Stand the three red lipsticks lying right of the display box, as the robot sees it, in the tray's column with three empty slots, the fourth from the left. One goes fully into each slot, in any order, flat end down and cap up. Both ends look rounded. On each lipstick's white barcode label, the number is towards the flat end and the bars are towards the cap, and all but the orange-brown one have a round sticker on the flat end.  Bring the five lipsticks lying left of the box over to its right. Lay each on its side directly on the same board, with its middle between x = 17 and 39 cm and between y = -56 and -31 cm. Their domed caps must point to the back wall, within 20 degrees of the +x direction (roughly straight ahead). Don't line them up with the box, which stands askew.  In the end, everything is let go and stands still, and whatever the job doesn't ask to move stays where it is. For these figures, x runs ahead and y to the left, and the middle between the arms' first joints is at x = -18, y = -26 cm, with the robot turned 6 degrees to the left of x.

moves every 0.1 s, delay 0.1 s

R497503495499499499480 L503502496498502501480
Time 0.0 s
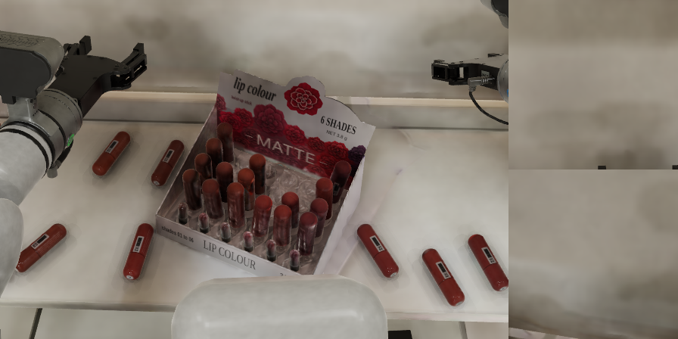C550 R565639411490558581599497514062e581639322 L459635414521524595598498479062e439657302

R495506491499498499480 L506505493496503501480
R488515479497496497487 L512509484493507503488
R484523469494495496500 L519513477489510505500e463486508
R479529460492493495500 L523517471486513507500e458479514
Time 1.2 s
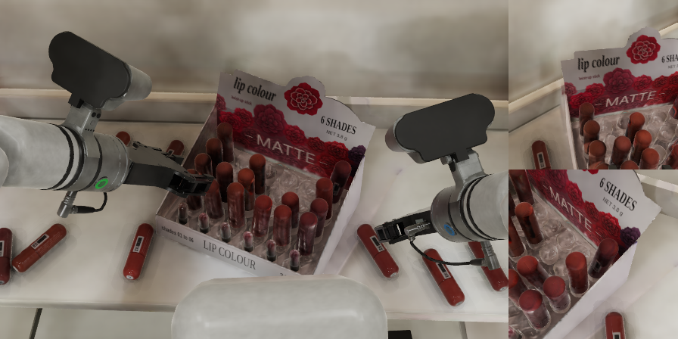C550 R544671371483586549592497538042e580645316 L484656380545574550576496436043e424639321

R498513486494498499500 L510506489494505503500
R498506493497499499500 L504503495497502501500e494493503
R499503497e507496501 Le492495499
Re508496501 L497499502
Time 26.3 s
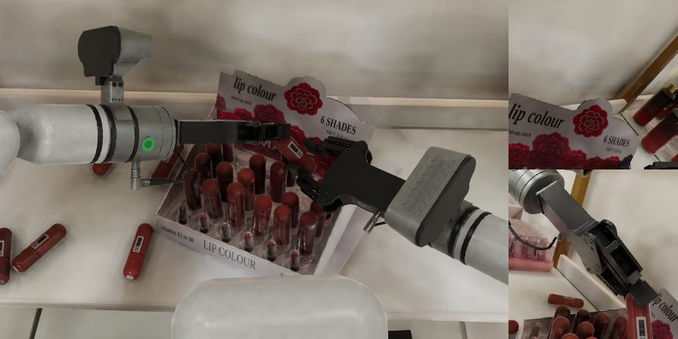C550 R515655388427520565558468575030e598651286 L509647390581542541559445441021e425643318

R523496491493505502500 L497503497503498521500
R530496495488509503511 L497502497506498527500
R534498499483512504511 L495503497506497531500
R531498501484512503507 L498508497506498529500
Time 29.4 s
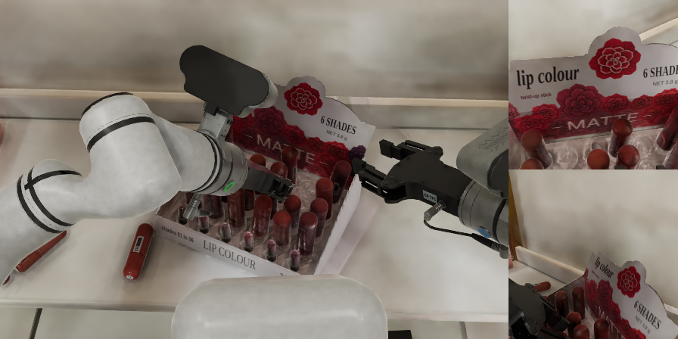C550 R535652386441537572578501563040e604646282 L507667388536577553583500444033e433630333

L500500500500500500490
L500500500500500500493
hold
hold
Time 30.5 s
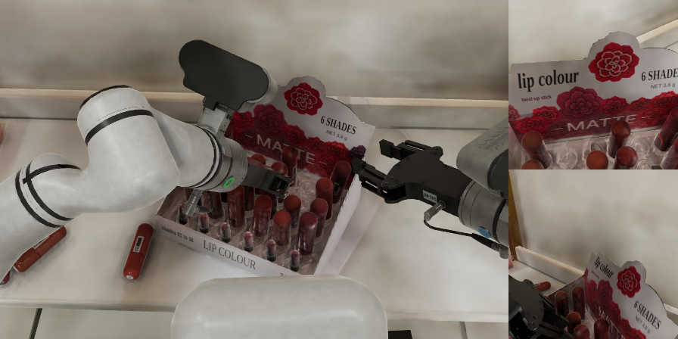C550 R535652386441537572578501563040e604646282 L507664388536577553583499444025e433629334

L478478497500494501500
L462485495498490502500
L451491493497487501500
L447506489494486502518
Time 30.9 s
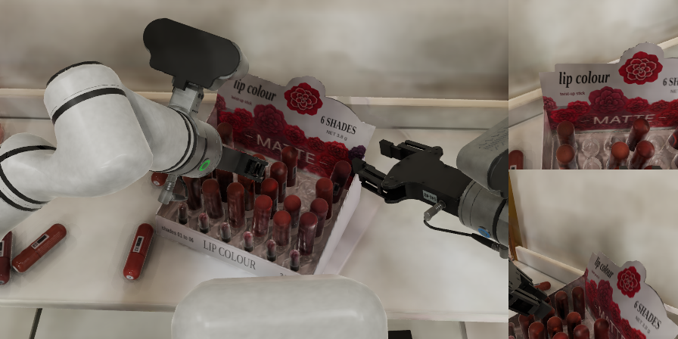C550 R535652386441537572578501563040e604646282 L496657386530578555589498454025e431625335

L448516487491487503518
L454528483487488503511
L457535482484488502500
L463536482484489502500
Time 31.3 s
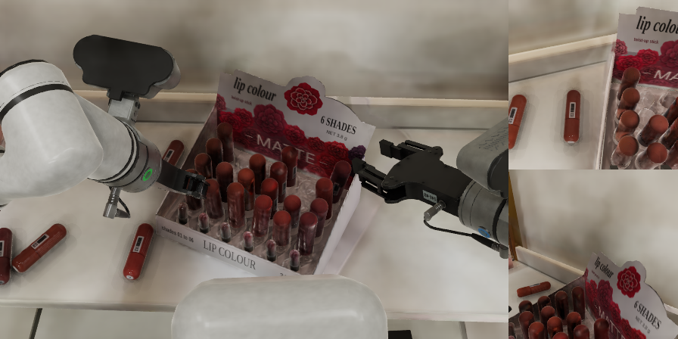C550 R535652386441537572578501563040e604646282 L477665381518587547595496471041e423626331

L467532485486490502500e483500489
L478522489491494501500e484496492
L483512495495495501500
L492505498498498501500
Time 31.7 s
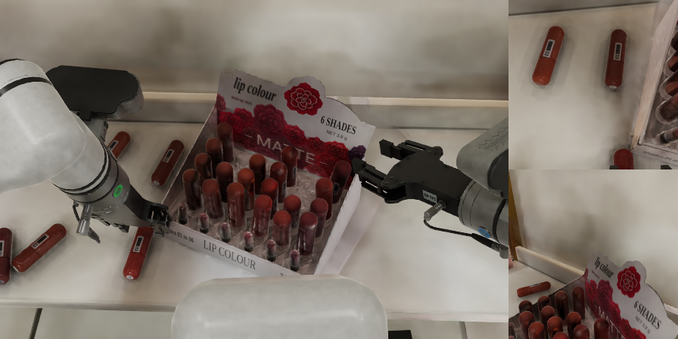C550 R535652386441537572578501563040e604646282 L466676376511594533598495482041e418627328

L497502499
hold
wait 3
L500503501
L500506502
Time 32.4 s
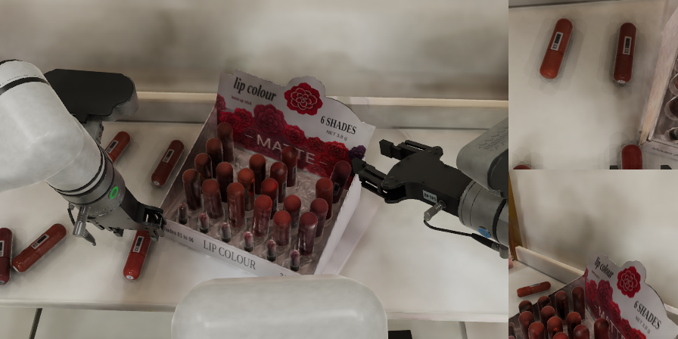C550 R535652386441537572578501563040e604646282 L465677376510594532598495483041e418627327

L501512504
L502517505499499499500
L502515504
L502510502
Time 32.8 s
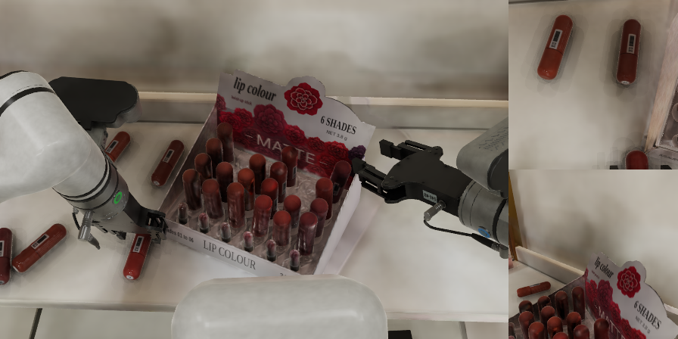C550 R535652386441537572578501563040e604646282 L465682377510594532599495484041e418629326

L502505501500500500471
L501503500500500500471
L501501500500500500482
L501501500500500500492
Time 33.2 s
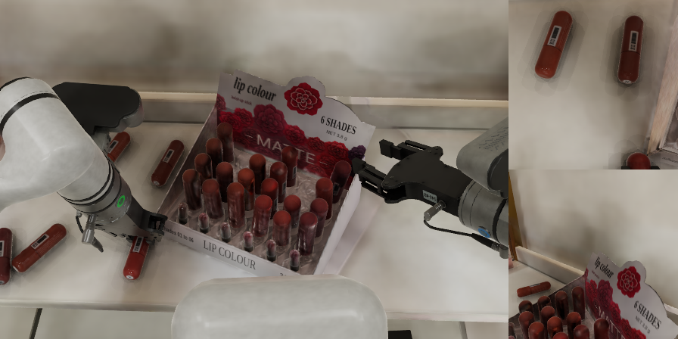C550 R535652386441537572578501563040e604646282 L465684378510594532599495484021e418630325

L501501500500500500492
L501501499500500500492
hold
hold
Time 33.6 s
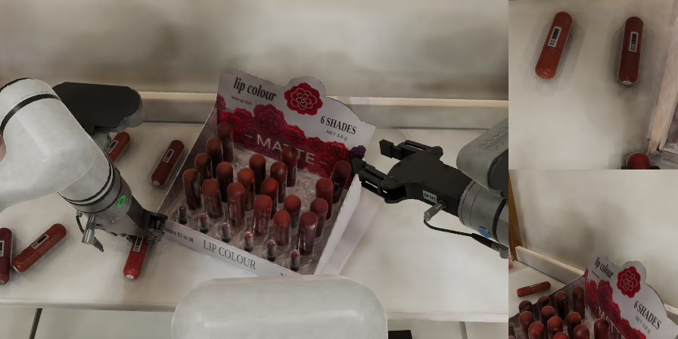C550 R535652386441537572578501563040e604646282 L465684378510594533599495484021e418630326

hold
R499498499498501501500 L501496499
R498497499497501501500 L501491499499500499490
R495492497494502502500 L507478500501498495490
R493490496490503504500 L510469500503497493490
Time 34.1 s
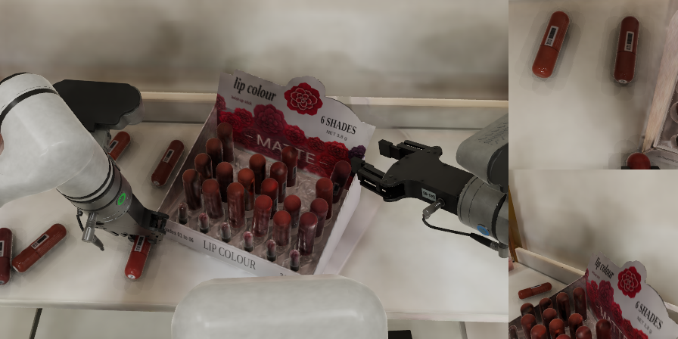C550 R535652385442539571579506561040e605646285 L466681377512594532599493485021e418629326

R490486495488503505500 L520460498505496488490
R490485494486504505500 L526455497506494483490
R489485493486504505500 L532457498506494481490
R489488492486504505500 L535462499506493480490
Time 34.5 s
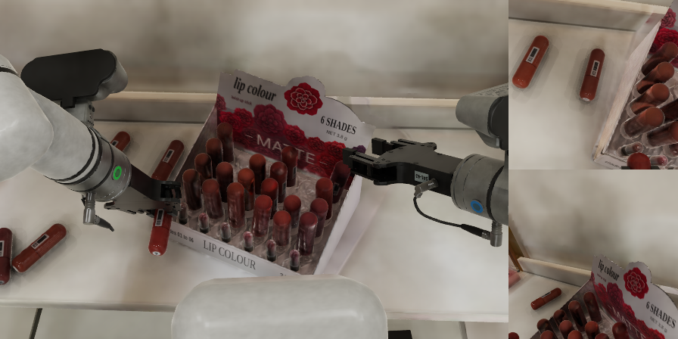C550 R531647383442547567581526552040e605642295 L475665377528588539596473492021e418628327

R489494490486504506500 L544471504505493480490e509507501
R490498488486504506500 L550478509504494481490e516511503
R491502487485504506500 L556485516503495482490
R491504486485504506500 L561490519502495482490
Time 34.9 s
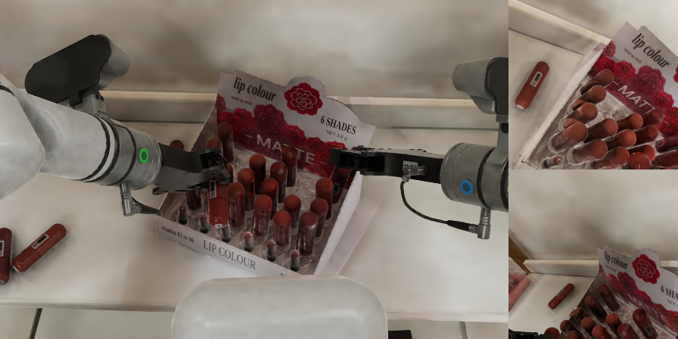C550 R527645378441555560581545539040e605637304 L493654379546575547585448500021e423631327

R493506488486504505500 L556494516501495483490
R494505489488504505500 L550494514501496485490
R496503493492503503500 L535496510500497489490
R497502496495501502500 L523497505500498493490
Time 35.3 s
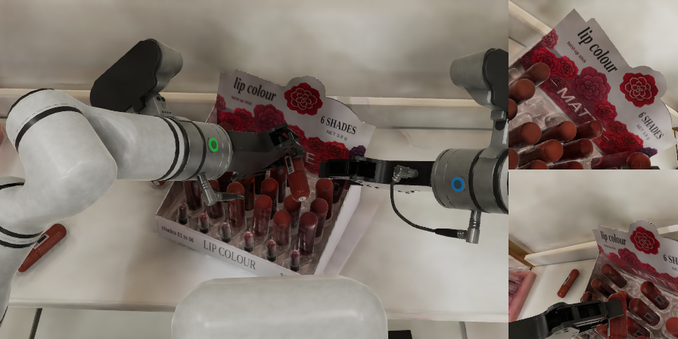C550 R524647374440560553578557524040e604635308 L513652385557563552572431505021e434638327

R498501498 L510499502500499497490
L504499500
hold
hold
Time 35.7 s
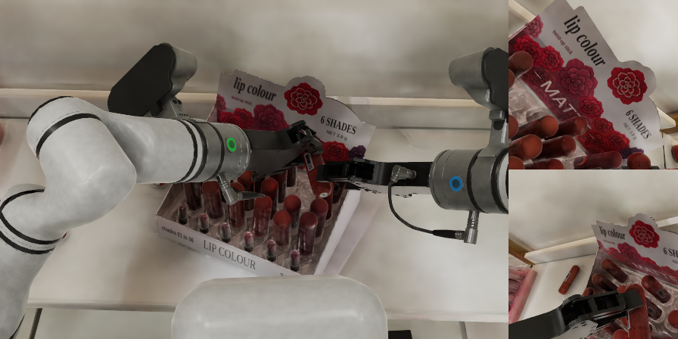C550 R524647373439561551578559522040e603635309 L517651386559561553569428506021e437640326

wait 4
R498503502
R496505504
R491509507
R488512510
R489510508
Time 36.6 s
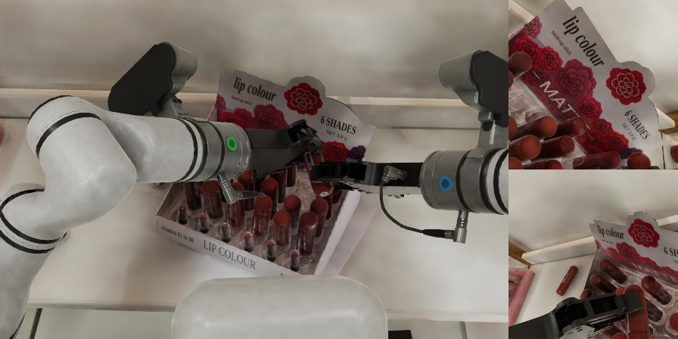C550 R522650375440561551578559521040e602636310 L517651386559561553569428506021e437640326

R493506506
R496502503501499500471
R498501501501499500471
R499500500501500500481
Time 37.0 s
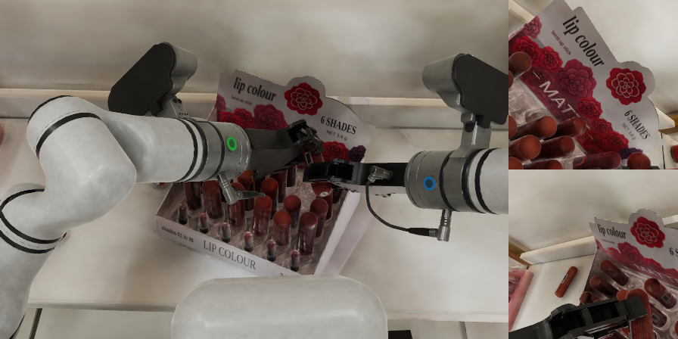C550 R519652377439561551577559522026e599638310 L518651386559561553569428506021e437640326

R500501500500500500492
R500501500500500499492
R500500500500500499492
hold
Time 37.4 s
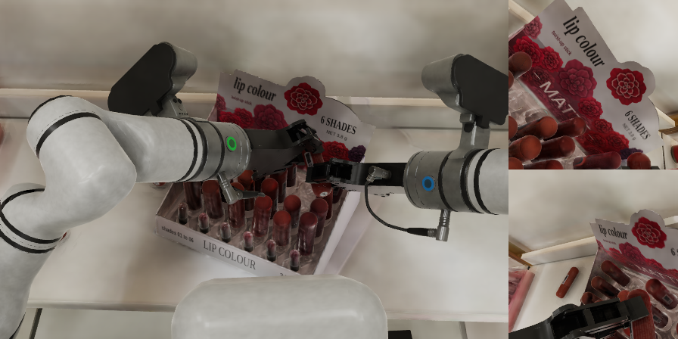C550 R519652377439561551577559522021e599638310 L517651386559561553569428506021e437640326

hold
hold
L501500500500500500514
L501500500500500500511
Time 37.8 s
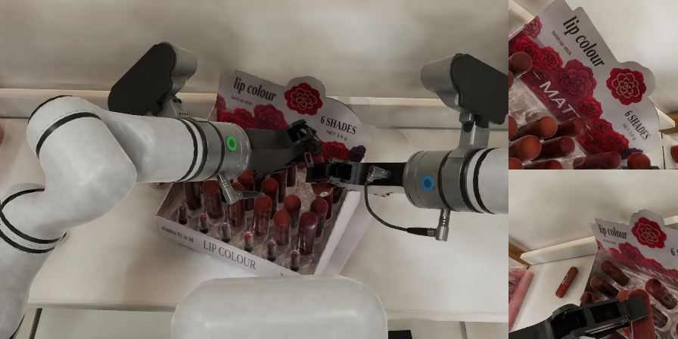C550 R519653377439561551578559522021e599638310 L517651386559561553569428506022e437640326

L500500500500500500508
hold
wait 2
R505502501500501498490 L497498498
R511504501500503496490 L494495496
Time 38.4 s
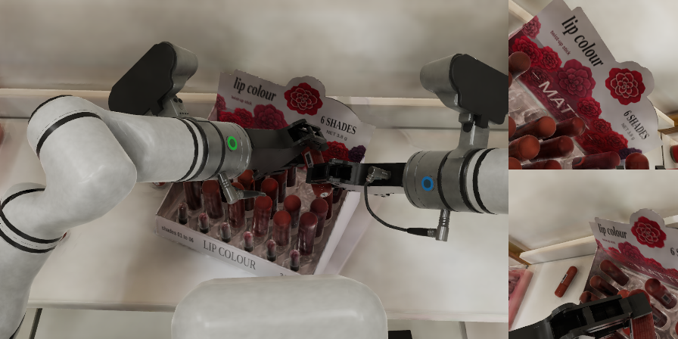C550 R520653377440561551578558522021e600637311 L518651386560561552569427506031e436640326

R526508503499506490490 L483495497501501503500
R538512504499508484490 L473497498503503505500
R547517509499511480490 L460505506504504510511
R549521513499512478490 L451512512505505514511
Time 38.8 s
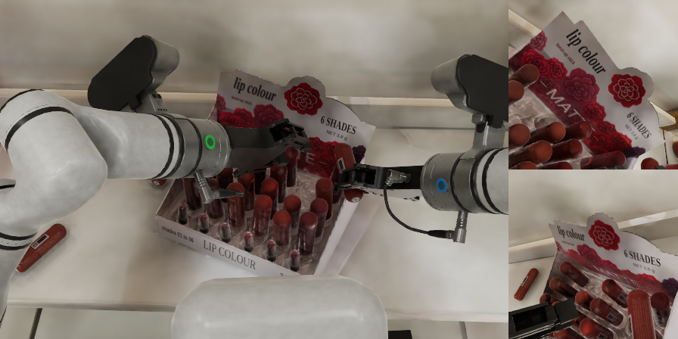C550 R531657378456571555588545512021e601633313 L511649385559562552572431501033e431638326

R544528521499512477490 L445518519505506516507
R537533527499512478490 L444520522506506516500
R528533527498511481490 L443522522505506516500
R522531526498509484490 L443523520505506516500
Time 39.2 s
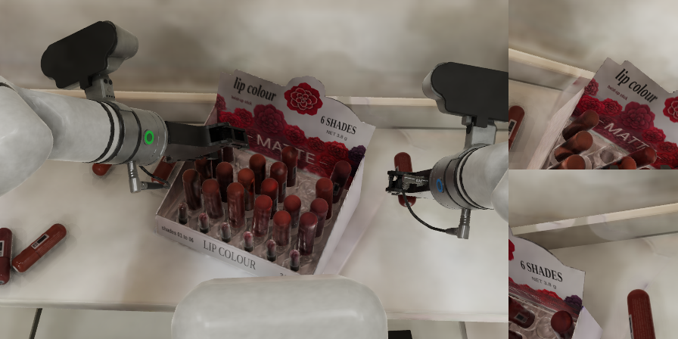C550 R550670387491582557599515494021e598628320 L491657392550569552585450485041e420635323

R514522519499506489490 L442524518505506516500
R507514511499504493490 L443525516504507516500
R502506505499502497490 L443526515503506516500
R499502501 L443526514504506516500
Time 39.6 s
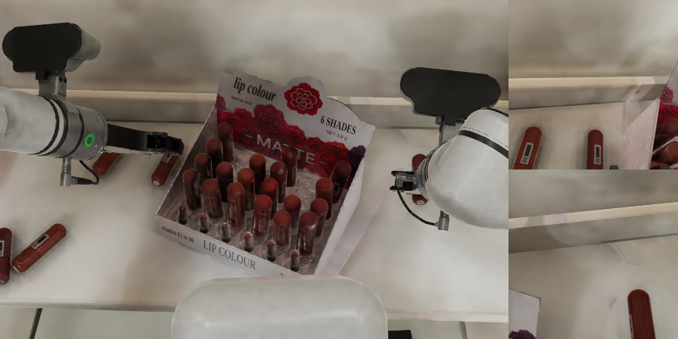C550 R555677393508583555599500486021e592628325 L469666400539575553592473471041e411632318

L449524512504506515500
L454521510503504513500
L468514507502503508500
L478509504501501505500e500502497
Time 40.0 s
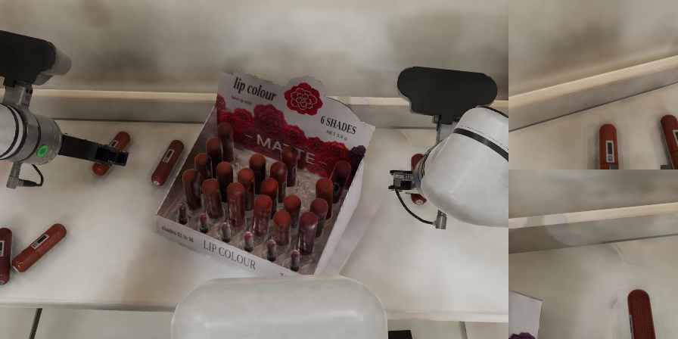C550 R555678393508583555599500486021e592628325 L451675406529578555592493461041e407630315

L490504502e502503499
L498502500
hold
hold
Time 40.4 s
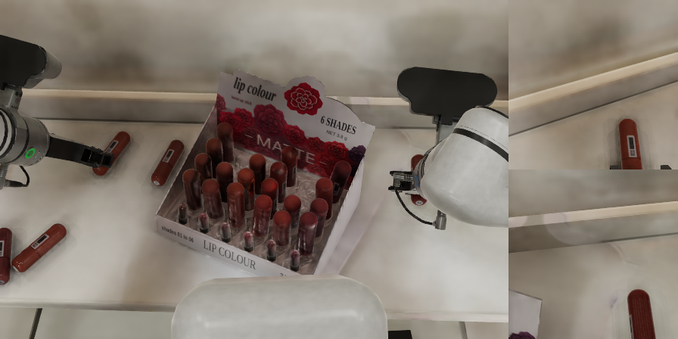C550 R555678393508583555599500486021e591628325 L447676407527579556592497460041e407631314

hold
R500503500 L500504502
R500505500 L502507504
R501511500 L505513508
R501516499 L507517512
R501514499 L506514510500501499500
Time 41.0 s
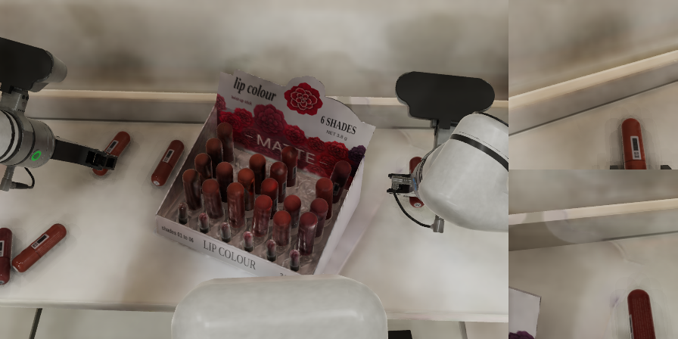C550 R555679394508583555599500486021e591629324 L447679408527579555592497460041e408632315

R501509499 L504508507
R501504500500500500516 L502504504500500500471
R501503499500500500516 L502502502500500500471
R501502499500500500512 L501500501500500500482
